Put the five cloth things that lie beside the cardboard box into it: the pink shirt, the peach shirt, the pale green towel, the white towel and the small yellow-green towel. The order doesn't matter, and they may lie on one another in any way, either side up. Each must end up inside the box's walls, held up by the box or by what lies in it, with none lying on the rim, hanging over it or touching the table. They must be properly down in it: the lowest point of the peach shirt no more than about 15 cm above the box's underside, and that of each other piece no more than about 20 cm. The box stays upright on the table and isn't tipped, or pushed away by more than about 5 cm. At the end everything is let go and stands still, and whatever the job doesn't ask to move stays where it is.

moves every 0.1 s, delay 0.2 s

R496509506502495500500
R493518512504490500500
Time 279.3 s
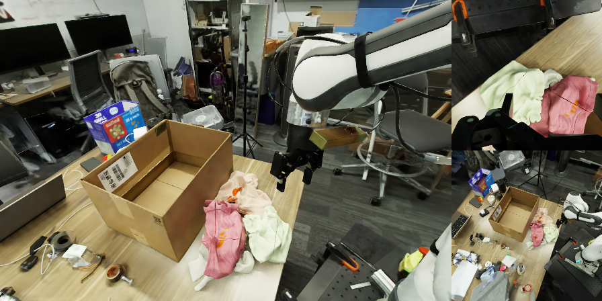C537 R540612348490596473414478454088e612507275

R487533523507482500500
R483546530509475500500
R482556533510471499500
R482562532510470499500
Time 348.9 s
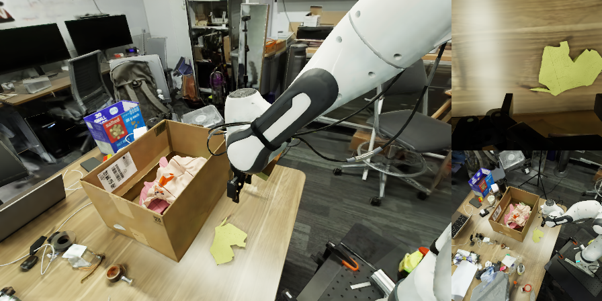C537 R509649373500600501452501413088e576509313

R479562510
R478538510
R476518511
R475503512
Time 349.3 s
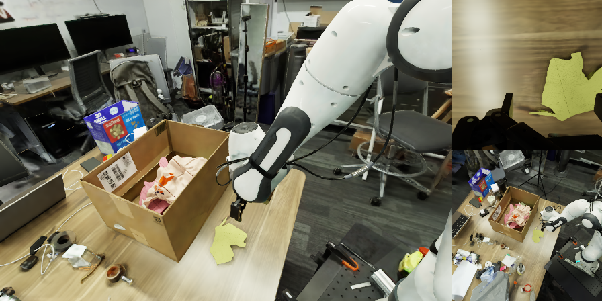C537 R510670373500600500453500412088e568516324

R475496512
R478496510
R485498507
R493500503
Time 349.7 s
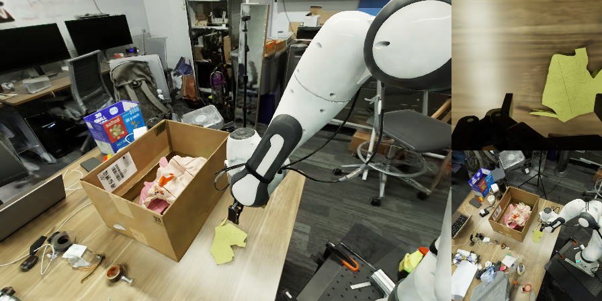C537 R506670375498600501454500411088e565519326

R498502500
R501501498
R502500498
R502499499
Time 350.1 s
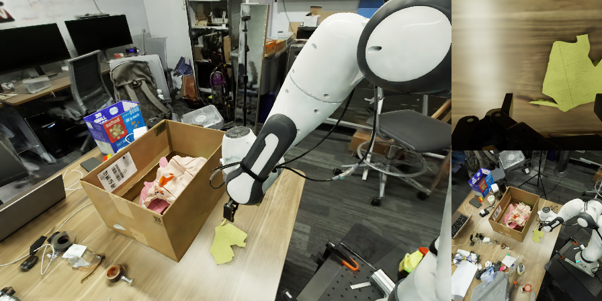C537 R503671376498600501454500411088e564519327

R502498500
R502498500
R502498500
R501498500
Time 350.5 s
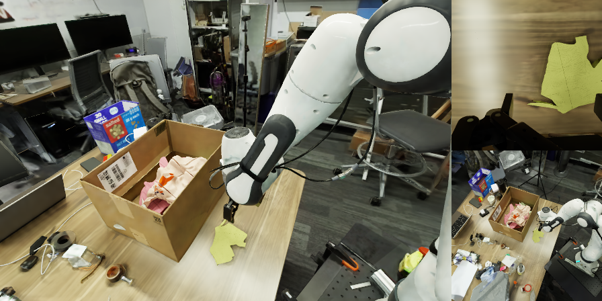C537 R503671376498600501454500411088e564520327

R501498500
R501498499
R501498499
R501498499
R501498499
R501498500
R501498500
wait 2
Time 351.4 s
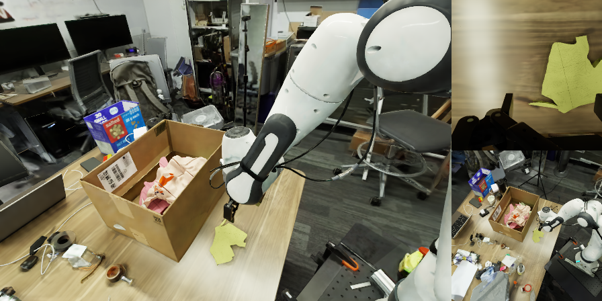C537 R504671376498600501454500411088e564519327

hold
hold
hold
R501513498500499500470
R500525498500499500470
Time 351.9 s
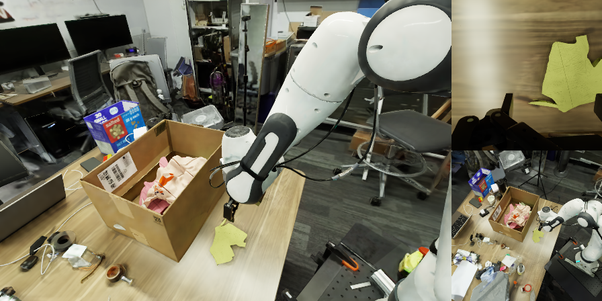C537 R504670376498600501454500411088e564520327

R499536498500499500460
R496545500500499501470
R495550503501500501480
R493552506501500501490
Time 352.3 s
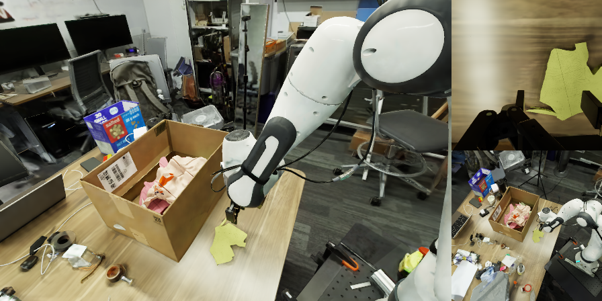C537 R505675374499600499455499411055e562522330

R492547509
R490542510
R490533510502501501500
R490527510503501501500
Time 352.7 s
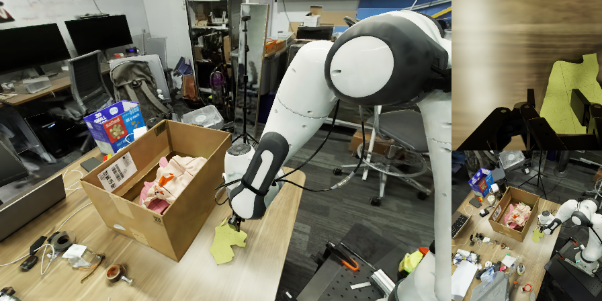C537 R506687373499600498456498410045e558528335

R491520509503501501500
R492516508503501501500
R492513508503501501460
R493511508503501501460
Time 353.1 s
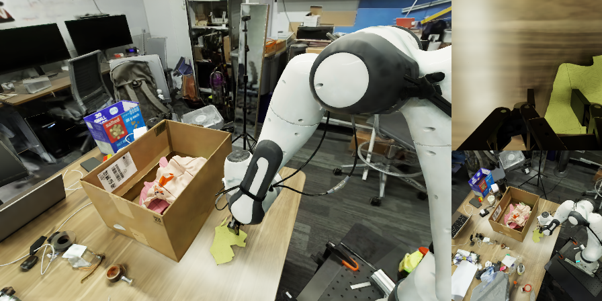C537 R505691373499600498456498410045e555532337

R494510508503500501460
R494510508503500501468
R494510507502500501478
R495510506502501501488
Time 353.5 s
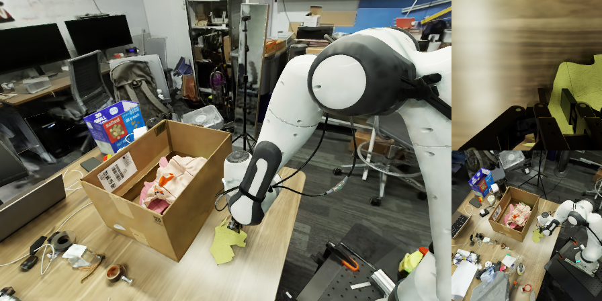C537 R505692374499600499456499410012e554532337

R497509504501501501491
R498508502500500500491
R499507501500500500491
R500506501
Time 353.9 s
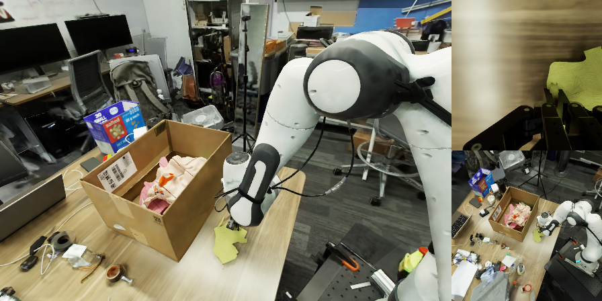C537 R503693375498600500455500411009e553533337

R500506501
R500506500
R500506500
R500495500
R500483500
R501458500
R502434499
R505413496
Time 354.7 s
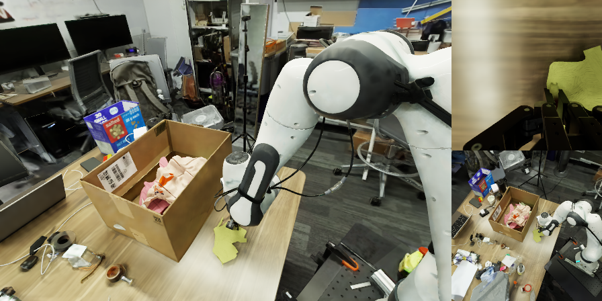C537 R502691376498600501455500411009e555531335

R508401492
R512397488
R514399485
R515402484497499500491
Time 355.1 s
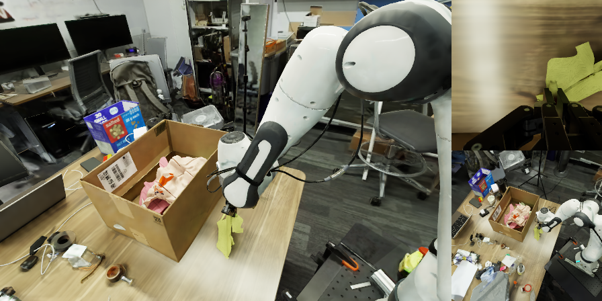C537 R500668379498600503454502411009e563520327

R515405484497498500491
R514408484497498500491
R513409485497497500491
R511410486497497501491
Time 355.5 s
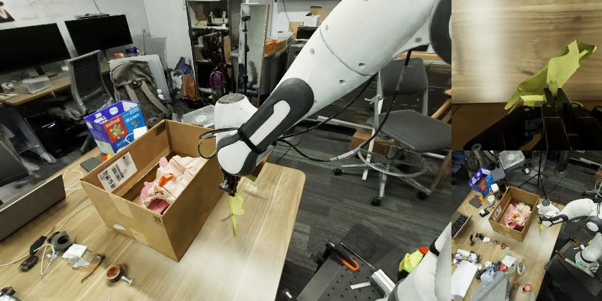C537 R501641379499600503453502412009e575510313

R508410488497497501491
R507410488497497501491
R506411488496497501491
R504423488496497501491
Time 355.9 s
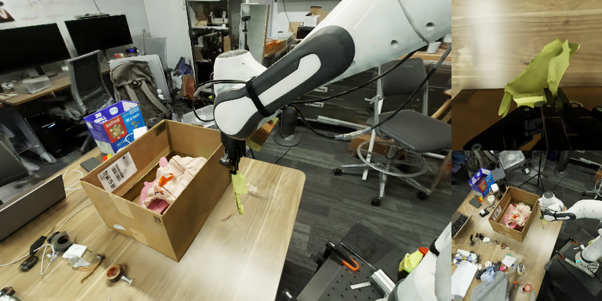C537 R503615378499600504453503412009e585505301

R503435489496496501491
R503460490496496501491
R502480490496496501491
R502493490495496501491
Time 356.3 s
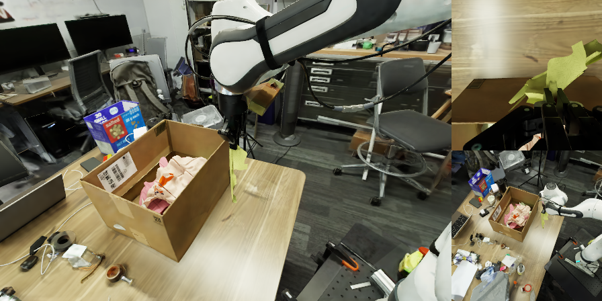C537 R503594378499600505452503412009e590504295

R502498490495496500491
R502498490495497500491
R501498491496497501491
R501497493497497501491
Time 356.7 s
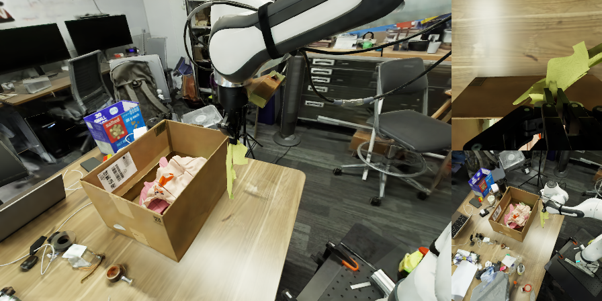C537 R504593377499600503453502412009e591504294

R501497495498498501491
R501497496
R501497497
R501498498
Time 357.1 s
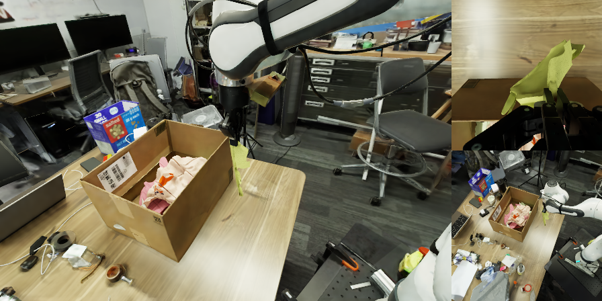C537 R504593375498600500455499411009e591504294

hold
hold
hold
hold
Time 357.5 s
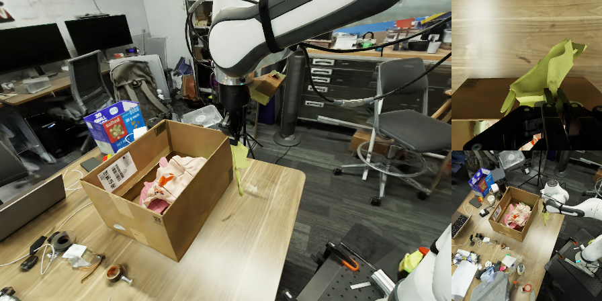C537 R504592375498600500455499411009e591504294

hold
hold
hold
hold
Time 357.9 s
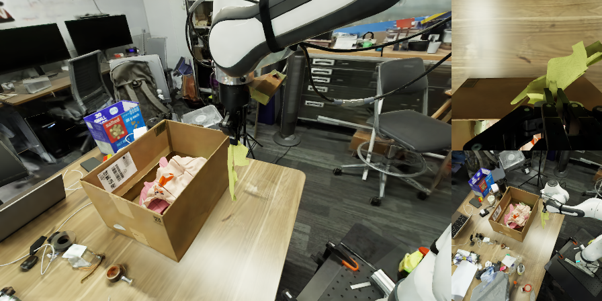C537 R504592375498600500455499411009e591504294

hold
hold
hold
hold
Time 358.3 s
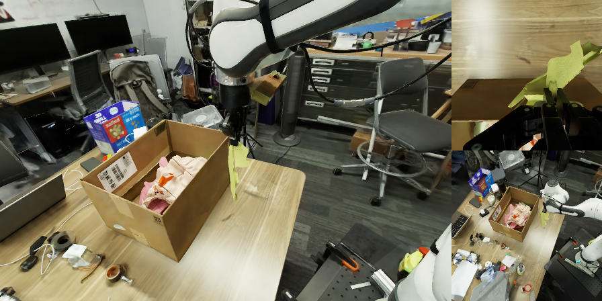C537 R504592375498600500455499411009e591504294

hold
hold
hold
hold
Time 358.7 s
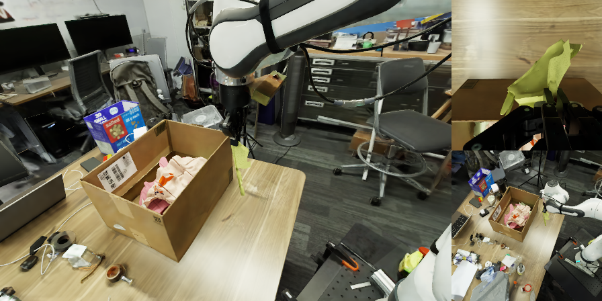C537 R504592375498600500455499411009e591504294

hold
hold
hold
hold
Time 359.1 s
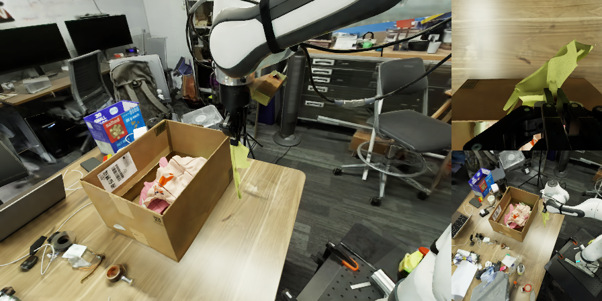C537 R504592375498600500455499411009e591504293

hold
hold
hold
hold
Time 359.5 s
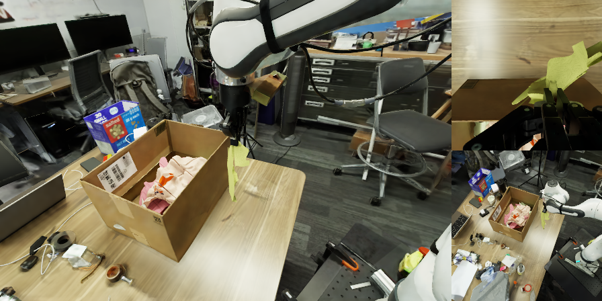C537 R504592375498600500455499411009e591504293

hold
hold
hold
hold
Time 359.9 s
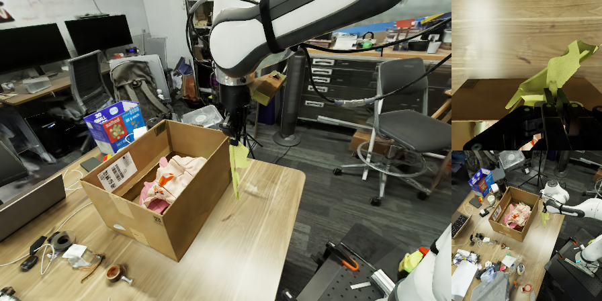C537 R504592375498600500455499411009e591504293

hold
hold
hold
hold
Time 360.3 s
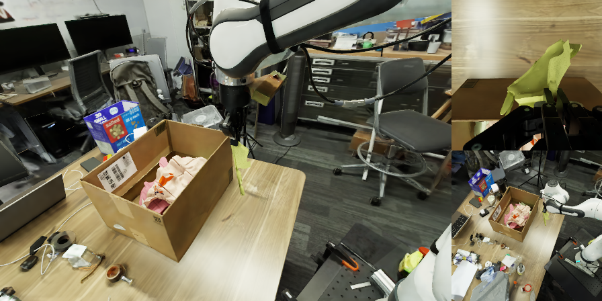C537 R504592375498600500455499411009e591504293

hold
hold
hold
hold
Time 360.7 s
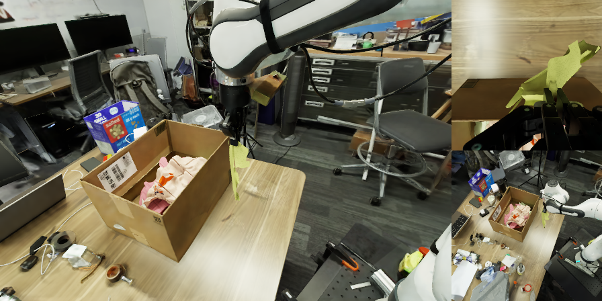C537 R504592375498600500455499411009e591504293

hold
hold
hold
hold
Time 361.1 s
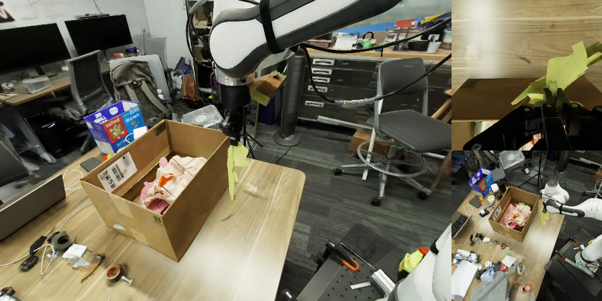C537 R504592375498600500455499411009e591504293

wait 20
R493488505501500501491
R487476511503499502491
R468464522505499505491
R452456531507500507491
R436463539507500507491
R425474545507500507491
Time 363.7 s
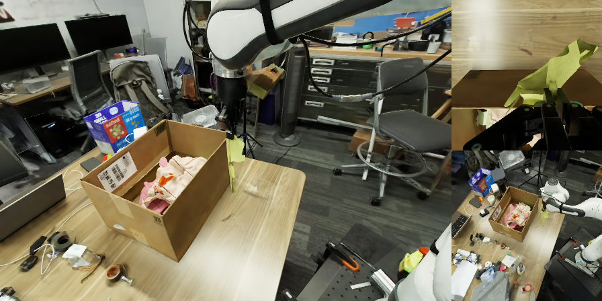C537 R498584378492600505455501411009e589504295

R418489548507499506491
R414499550507499506491
R412504550507499506491
R412504550507500507491
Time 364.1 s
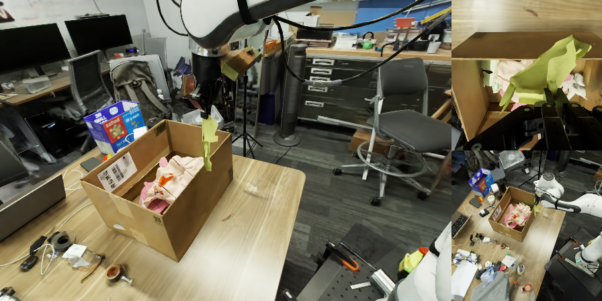C537 R478576389483598514455505411009e581506303

R412503549507500508491
R412502550507500508491
R414507549507500508491
R414514550507500508491
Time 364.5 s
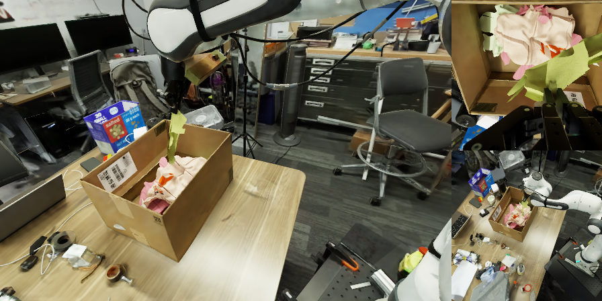C537 R452577402474594522455509411009e566515317

R422532546506500506491
R429549544504500505491
R446567536502501502491
R461578530
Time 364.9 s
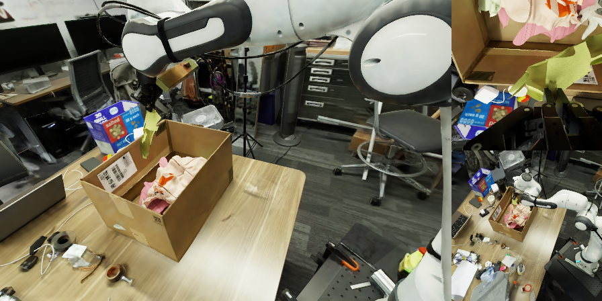C537 R433583410469591527455511411009e554525326

R476583523500501499491
R486584517
R493582516
R497582517500501498491
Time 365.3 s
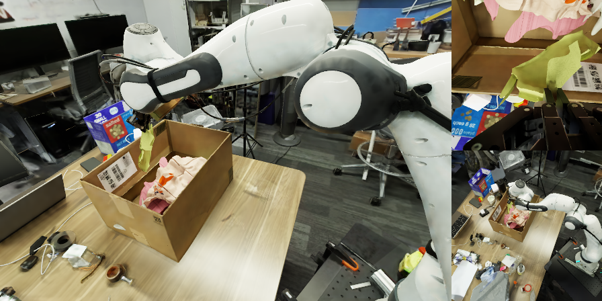C537 R424608415469591526455510411009e544538333

R504576522
R509570529
R511558535
R513549539
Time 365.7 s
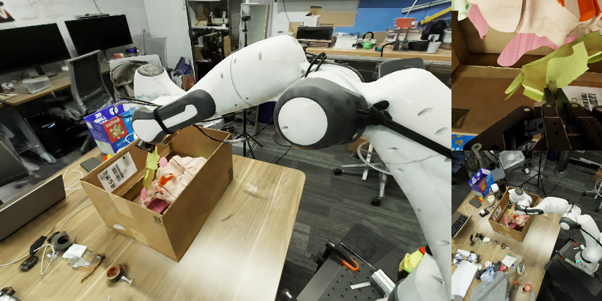C537 R425632418470592525455510411009e540547337

R513541539
R512537538
R510534534
R507532531
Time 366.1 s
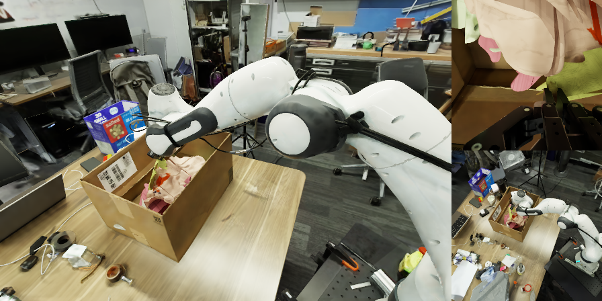C537 R429645427471592526453510412009e539555342

R506528527
R505526525
R503520519500498500522
R501513514500498500522
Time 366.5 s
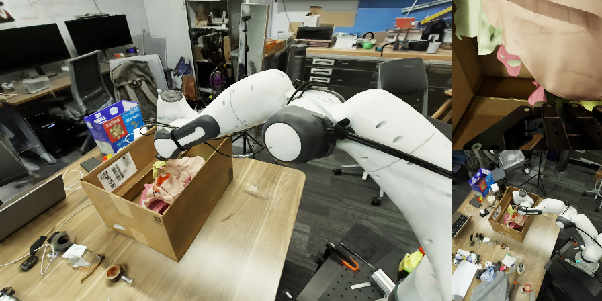C537 R432652433472592527453511412009e539561345

R499508510499498500522
R499505508499498500520
R500505507499498500510
R501507505
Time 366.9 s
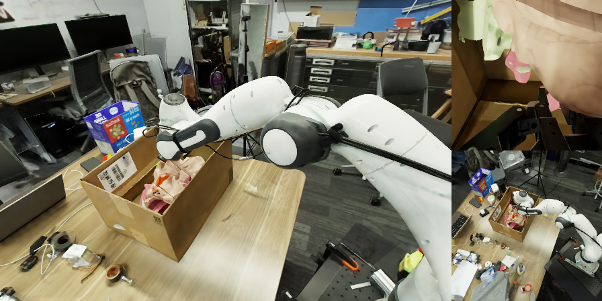C537 R432654436471592527453511413030e539565346

R502507504
R502506502
R500503501
hold
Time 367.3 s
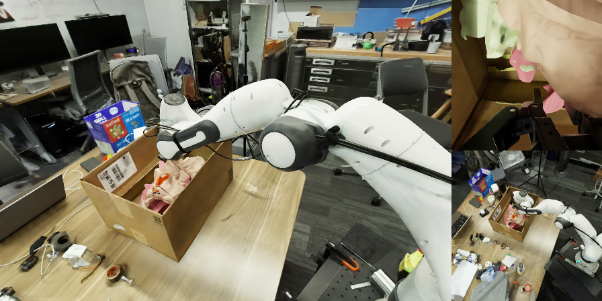C537 R432655437471592527454511412031e539567346

R499498498
R499498498
R500499498
hold
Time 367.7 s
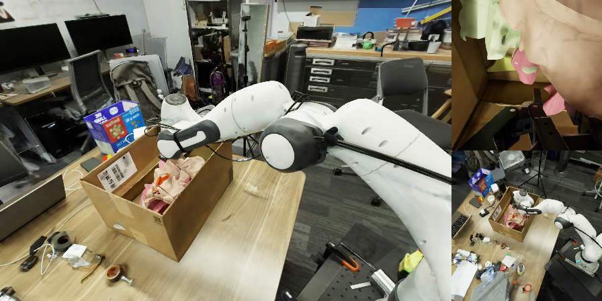C537 R432655437471592526454510412031e539568347

hold
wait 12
R501498500
R501498500
hold
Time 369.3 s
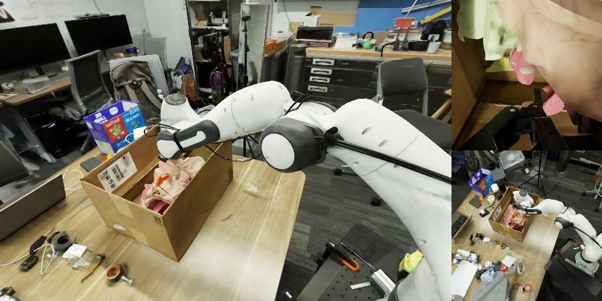C537 R432656437471592526454510412031e539568347

hold
hold
hold
hold
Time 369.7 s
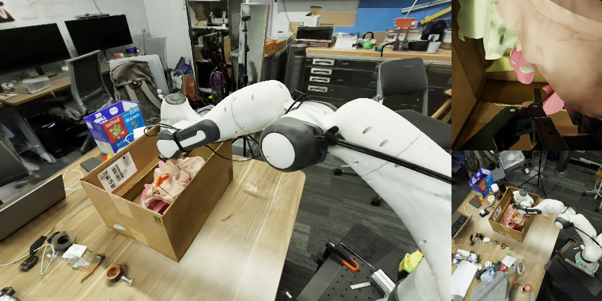C537 R432655437471592525455510412031e539567347

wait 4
R501486498
R502472495
R504448488
R506430480
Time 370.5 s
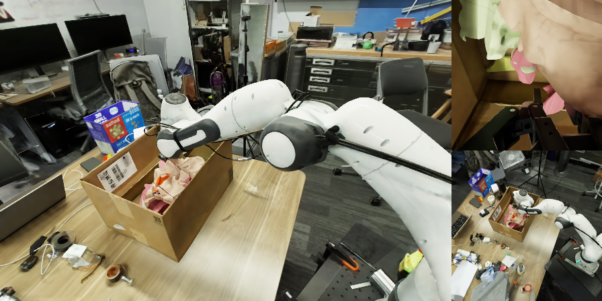C537 R432653437471592526455510412031e540564346

R507420469499500499522
R508418459498500499522
R507421450498501498540
R507426445498501498532
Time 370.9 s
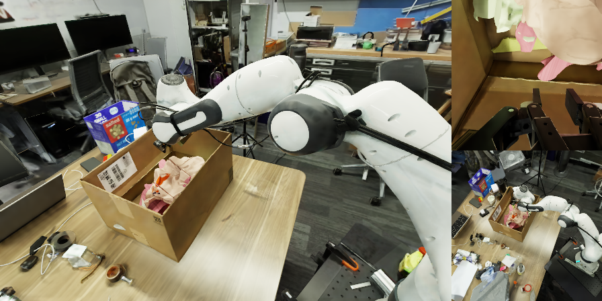C537 R432628431469591527455511411048e544548341

R506440449498501498535
R506452456498501498526
R505473471498501499516
R504490483498501499507
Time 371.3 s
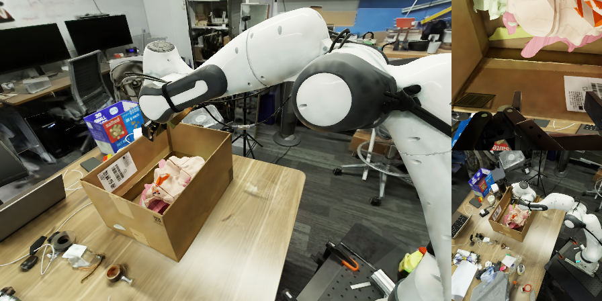C537 R432609420470591527456512411081e548536334

R502501492
R500506495
R498504497
R497501498
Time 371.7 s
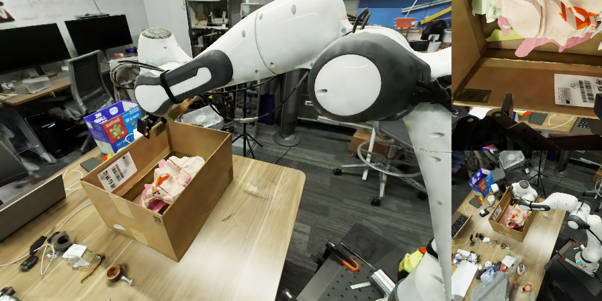C537 R434606416471592526456511411088e550531331

R496499499
R496499499
R497499500
R498499501
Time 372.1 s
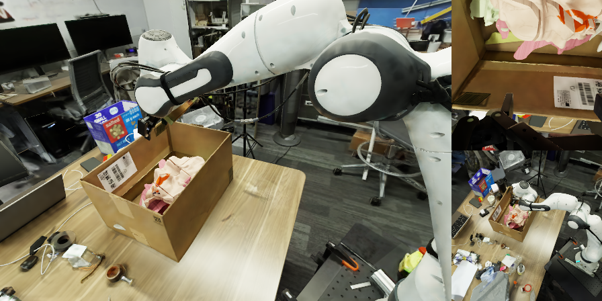C537 R434606415471592526455510411088e550531331

R499499502
R499499503
R499500503
R498500502
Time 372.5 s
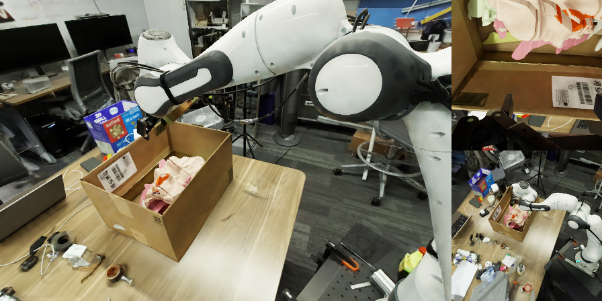C537 R434606415471592525455510411088e550531331

R498501502
R498502502
R498502502
R499502502
R499502501
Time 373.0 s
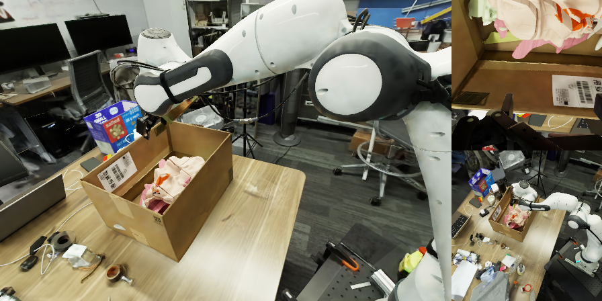C537 R434606415471592525455510411088e550531331

hold
hold
hold
hold
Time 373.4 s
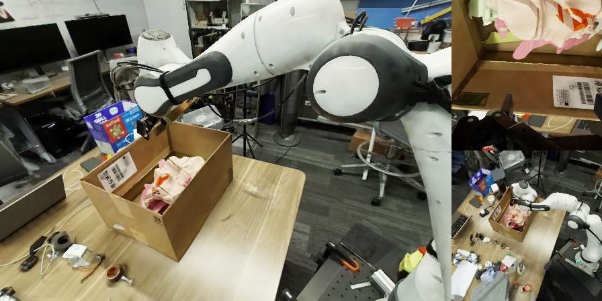C537 R433606415471592525455510411088e550531331

hold
hold
hold
hold
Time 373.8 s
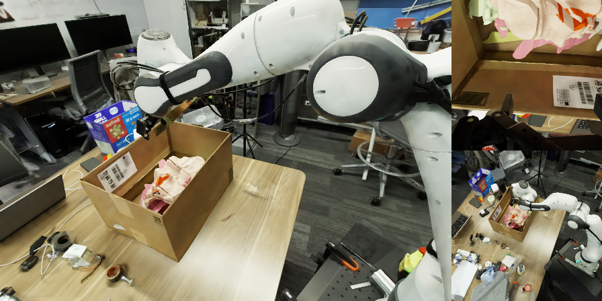C537 R433606415471592525455510411088e550531331

hold
hold
hold
hold
